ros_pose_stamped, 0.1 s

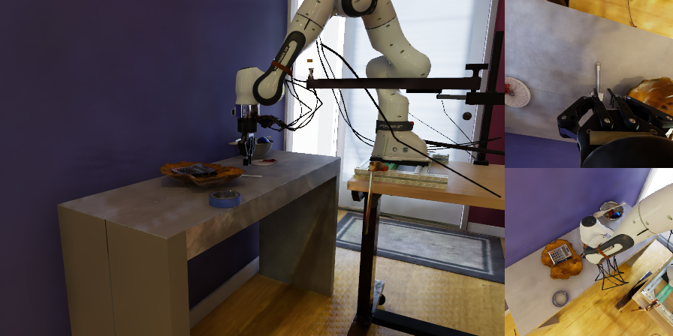R 463 325 61, 0 0 -100, -15 99 0, 26. Camera -186 1512 336, 46 -86 -22, -88 -47 1
pose: {position: {x: 0.4633, y: 0.3248, z: 0.0613}, orientation: {x: 0.075, y: -0.997, z: -0.001, w: 0.001}}
gripper: {position: 0.0261}

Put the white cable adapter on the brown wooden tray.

pose: {position: {x: 0.4625, y: 0.3250, z: 0.0410}, orientation: {x: 0.083, y: -0.997, z: 0.003, w: 0.000}}
gripper: {position: 0.0263}
